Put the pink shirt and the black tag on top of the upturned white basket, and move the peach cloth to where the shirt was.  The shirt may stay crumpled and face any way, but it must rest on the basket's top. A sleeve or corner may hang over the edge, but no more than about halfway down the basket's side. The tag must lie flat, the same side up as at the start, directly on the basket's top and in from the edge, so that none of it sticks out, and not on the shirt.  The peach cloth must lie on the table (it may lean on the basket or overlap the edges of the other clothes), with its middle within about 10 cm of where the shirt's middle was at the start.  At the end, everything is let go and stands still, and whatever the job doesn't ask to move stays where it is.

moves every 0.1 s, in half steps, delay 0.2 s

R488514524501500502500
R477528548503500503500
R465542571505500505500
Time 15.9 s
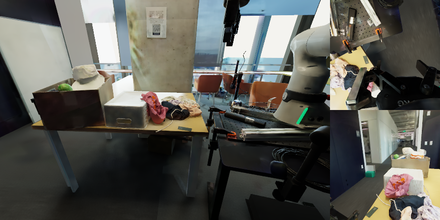C524 R551498369496600492450491414089e672412375

R467538568505498503500
R466540574505496503500
R464540575507496506500
R459544584509496506500
R467536570507496506500
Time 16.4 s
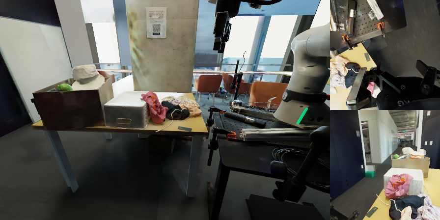C524 R545505379493600494450491414089e667411376

R466538572507496504500
R464538575507496506500
R460542582509496506500
R467536570507496504500
R466538572507496504500
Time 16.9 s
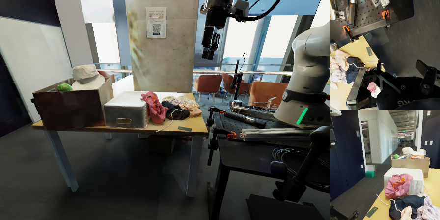C524 R539512391490599497450492414089e659410378

R464540575507496504500
R457542584507496506500
R465534571507496504500
R462536573507494504500
R457534576507494504500
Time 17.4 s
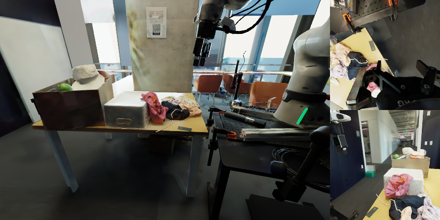C524 R534520403487599500450493414089e651409381

R451538584507494506500
R458530572505496503500
R457534576507496504500
R452536578507496504500
R448540586509496506500
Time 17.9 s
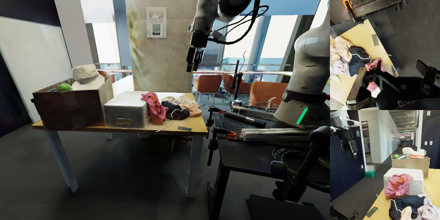C524 R530526413484599502451494413089e642409385

R456532571507496504500
R455534575507494504500
R454536579507494506500
R450540586507494506500
R458534574507496504500
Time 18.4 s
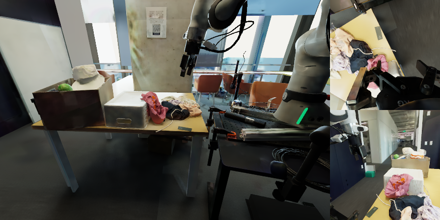C524 R523534426481598505451495413089e632411391

R455536577507496504500
R452536578507496504500
R448540588509494506500
R457534576507494504500
R457536577507494504500
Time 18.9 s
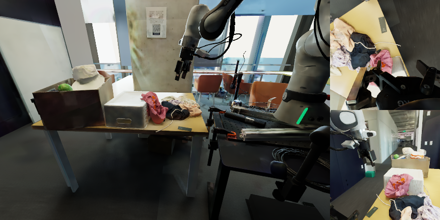C524 R517541438478597508452496413089e622414396

R454538581507496504500
R448540588509496506500
R455534575507496506500
R455538577507494506500
R452540580507494506500
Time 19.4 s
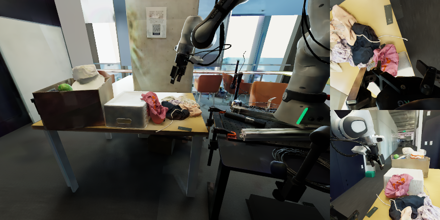C524 R511548450475596510452497412089e613419403

R449540584509496506500
R454534573507496506500
R458532565507496506500
R461526560505496505500
R465520555505496503500
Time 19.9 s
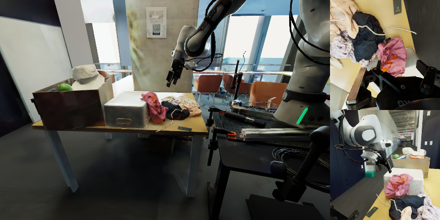C524 R506555461473595513452498412089e605426409

R466516549505496503500
R470514544505496503500
R473510538505496503500
R478508536503496503500
R479508534503496503500
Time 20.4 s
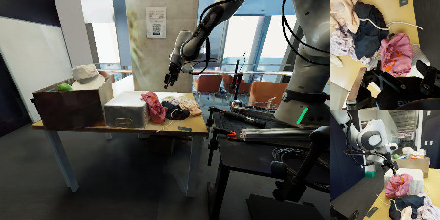C524 R502559467472595514453499412089e601430413

R481506532503496503500
R479506532503496505500
R481504526503496505500
R482502520503496503500
R484498514
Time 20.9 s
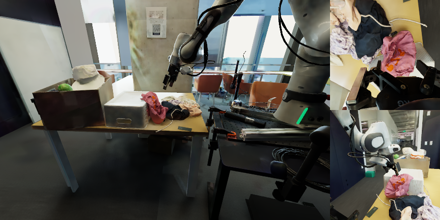C524 R501561471471595515453500412089e600432415

R485496510
R487496509
R487496509
R490496508
R492498506
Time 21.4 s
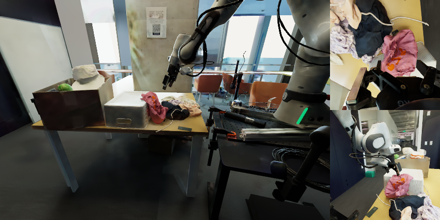C524 R500561472471594516453500412089e599433416

R497500503
hold
hold
hold
hold
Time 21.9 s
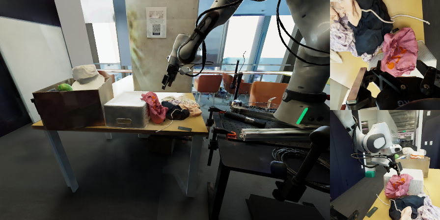C524 R499561473470594516454500411089e599434416

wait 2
R491524512505488505500
R479550523510478511500
R472574536513468514500
R468590543515464514500
R463596546517464515500
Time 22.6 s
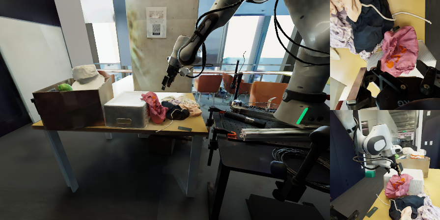C524 R497565475465592516462502407089e598438421

R457594546517464515500
R464568534511474511500
R459566529510478511500
R456562526510480509500
R455562523510480509500
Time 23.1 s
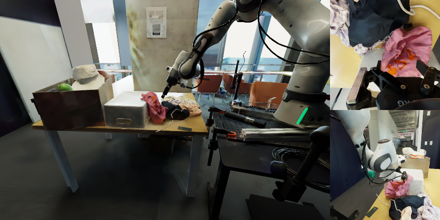C524 R493580482454587516481508402089e596452433

R462550517507486506500
R467548514503492505500
R468542510
R469538508
R472536505
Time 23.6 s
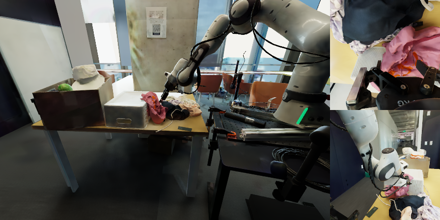C524 R488589485450585515488511401089e594463439

R477532502
R479530501
R482528499
R482526497
R483526495
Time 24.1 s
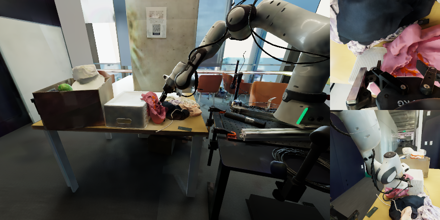C524 R485593487449584515488511401089e593469440

R483524493
R486520492503496497500
R490514491503496497500
R492512492501496496500
R494510492501496496500
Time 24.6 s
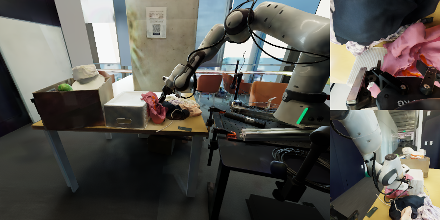C524 R483595487448584516488511401089e592472440

R496510493
R496510493
R500508494
R501504498
R503502503
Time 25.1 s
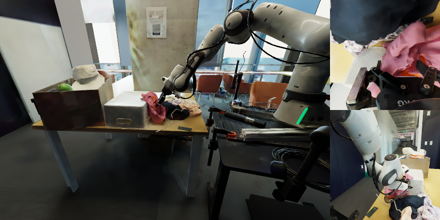C524 R482596486448584515489511401089e591473440

R505500505
R503500503
hold
hold
hold
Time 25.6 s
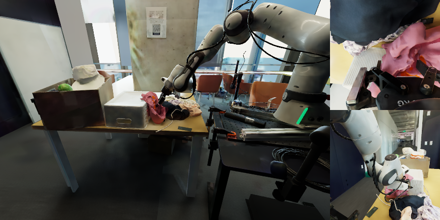C524 R482597487449585515490511401089e591473440

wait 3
R502498499500502500460
R502496499500502500460
R503496497500502500460
R505496497500502500460
R507496498500502500460
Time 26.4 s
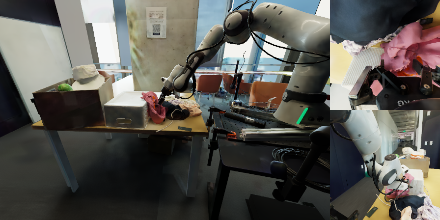C524 R482597486449585515490512401069e591473440

R509496498500502500460
R509496498500502500460
R508496492500502500460
R508496492500502500460
R509494490500502500460
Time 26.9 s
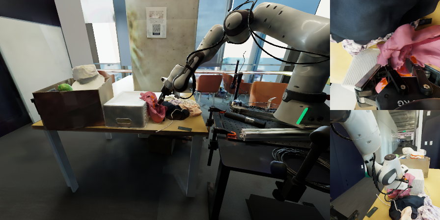C524 R481597486449585515491512401044e590473439

R509496490
R509496490
R509496490
R508496492
R508496492
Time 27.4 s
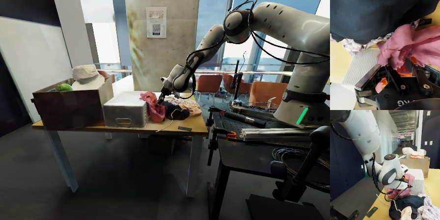C524 R481597486449585515491513401043e590473439

R508496492
R506496493
R503498497
hold
hold
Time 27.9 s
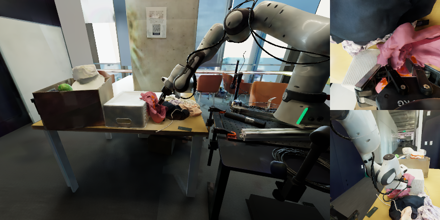C524 R483596484449585516490512401043e590472438

R497498503
R497498503
R497498503
R497498503
R497498503
R498498501
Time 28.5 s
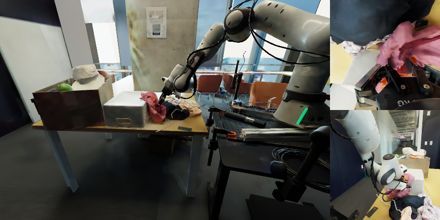C524 R483596484450585515490512401043e590471438

hold
hold
hold
hold
hold
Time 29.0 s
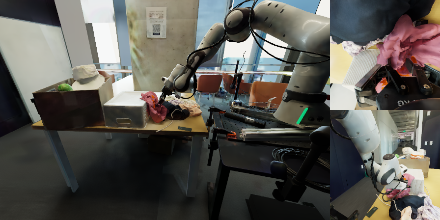C524 R483596484449585516489512401043e590471438

hold
hold
hold
hold
hold
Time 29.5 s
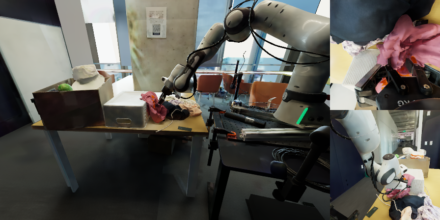C524 R483596484449585516490512401043e590471438

R513460497
R529418491
R534378488
R540354484
R534342482
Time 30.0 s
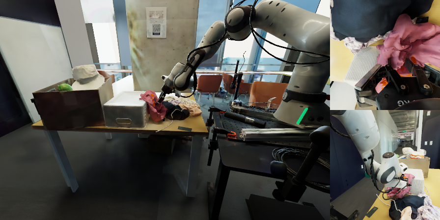C524 R482589485448584517490514401043e592465437

R529344477493502494490
R520350478491502494490
R514356479491502494490
R487372493492508498490
R465386505493512502490
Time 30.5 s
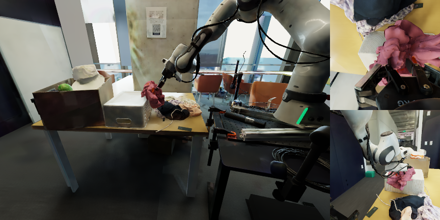C524 R482559485447583518490515402043e599447432

R444426516494516507490
R424460523496520509490
R413490533495520511490
R405510539497522512490
R397524545497522512490
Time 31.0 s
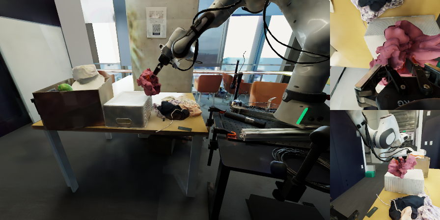C524 R473541487444580522481513403043e599442427

R393530552496522514490
R391534554498522514490
R391536554498522514490
R397536553499520512490
R418532542499516510490
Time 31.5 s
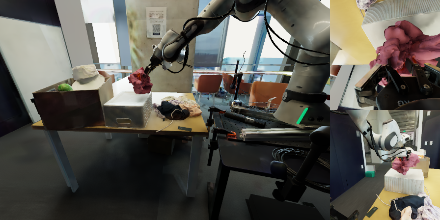C524 R457542493441575529468511406043e589453425

R439542536500512506490
R459552530499508504490
R471556525498508501490
R477554523498506501490
R482548522498506499490
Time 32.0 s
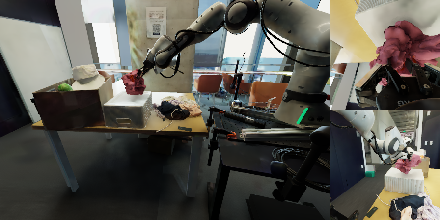C524 R447547497439572532462509408043e581467425

R485542519
R487538517
R488538515
R490538516
R492536514498506499490
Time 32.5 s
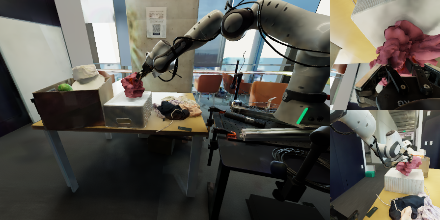C524 R444551498439572533462509408043e580474425

R494532515498506499490
R496526514
R498522514
R501520513
R501520513
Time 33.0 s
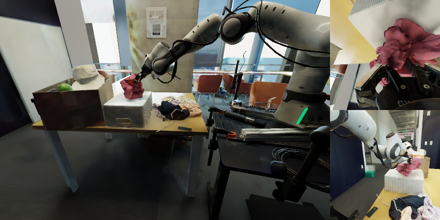C524 R443553498438571534461510408043e579478425

R501520513
R501518511
R500514508
R499506504
hold
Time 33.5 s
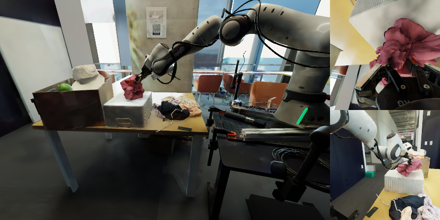C524 R443556499439572534459509409043e579480425

hold
hold
hold
hold
hold
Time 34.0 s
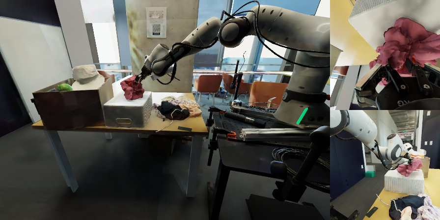C524 R443556500439572534459508409042e578481425

hold
R502500499500500500540
R502500499500500500540
R502500499500500500540
R502500499500500500537
R502500499500500500527
R502500499500500500517
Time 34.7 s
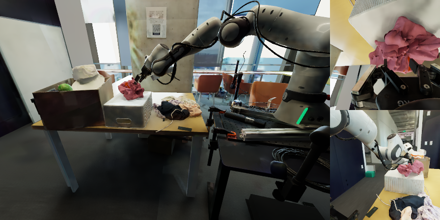C524 R443556500439572534459508409071e578481425

R502500499500500500507
hold
hold
hold
hold
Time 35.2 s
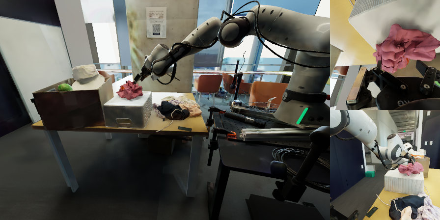C524 R443556500439572534459508409088e578481425

hold
hold
hold
hold
hold
R523460490
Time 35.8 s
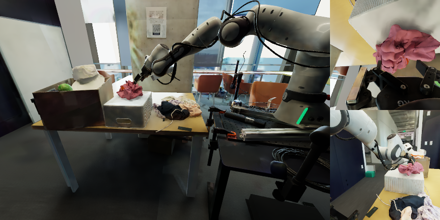C524 R443556499440572534459508409088e579479425

R545422477
R567414464497500495500
R585420452494500490500
R595436445493500488500
R601470438492498483500
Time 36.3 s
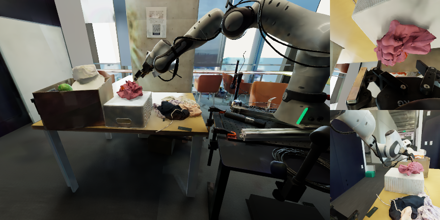C524 R447545497438571534459508409088e581467424

R603500432491498481500
R601520430489500480500
R574520447491500485500
R568522448491500485500
R566524447491500485500
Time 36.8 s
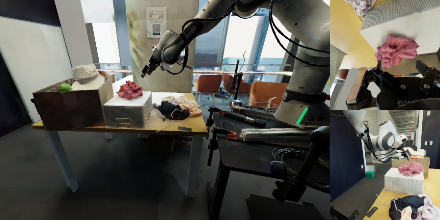C524 R463543487446578530460507409088e588448419

R570530440490500483500
R554522452491498485500
R554522452491498485500
R559524449492498483500
R565530443489500480500
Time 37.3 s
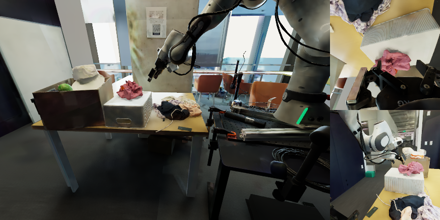C524 R474548479451583526460506408088e592441417

R548522451492500483500
R550520451492500483500
R555522450490498483500
R564528447489498480500
R548520459491500485500
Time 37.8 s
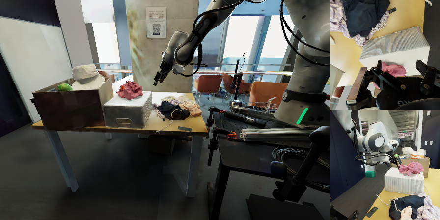C524 R486555469460589522461505408088e596435414

R548518453491500485500
R549520447490498483500
R557526441489498480500
R541516453491498485500
R541518453491500487500
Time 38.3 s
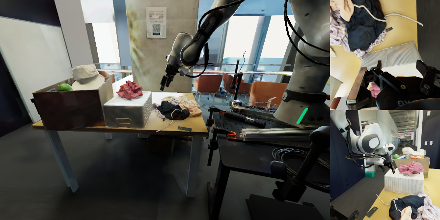C524 R498561461469594517462504408088e599432412

R546522450490500485500
R554528444488500482500
R537520454489500487500
R535524455491498487500
R537532454490500485500
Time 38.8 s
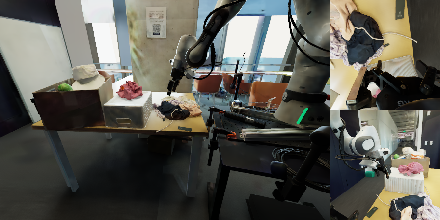C524 R509567453477597512462502408088e601429410

R544542452490500485500
R529532460491500487500
R526540465490500489500
R523548467491500487500
R528562466491500487500
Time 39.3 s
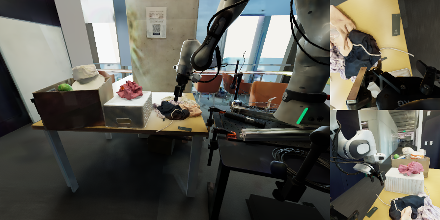C524 R519575446485599508462502407088e601429409

R513554473492500490500
R508566477492500490500
R505576483494500492500
R504584485494500492500
R497574489495500495500
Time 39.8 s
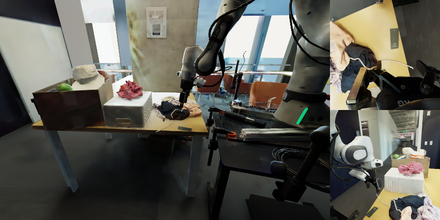C524 R528584441493600504462501407088e599431410

R491568494497500495500
R484560498
R481554501499500498500
R476550504
R473546507
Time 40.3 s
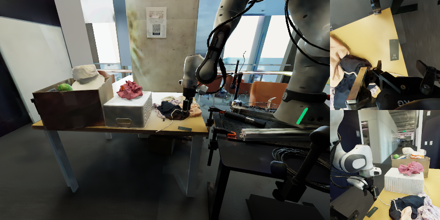C524 R534594437498600501462500407088e595436412

R471540509
R468536510500500500500
R468534510
R468534510
R470534511
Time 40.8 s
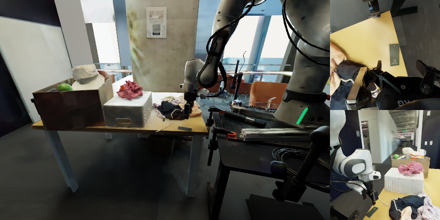C524 R536600436500600500462500407088e592439413

R468530510
R466524512
R464520511
R463516513
R463516513
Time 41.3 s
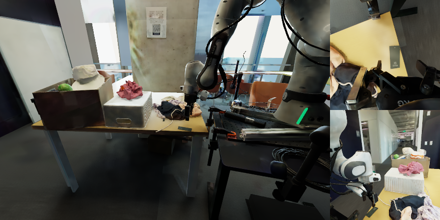C524 R537602436500600499462500407088e591441414

R466514512
R473512509
R482506506
R491500504
R498496501
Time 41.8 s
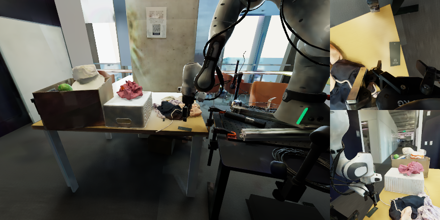C524 R533604437499600500463500407088e589443414

R502494499
R505494497
R505494497
R505494497
R505494497
R505494497
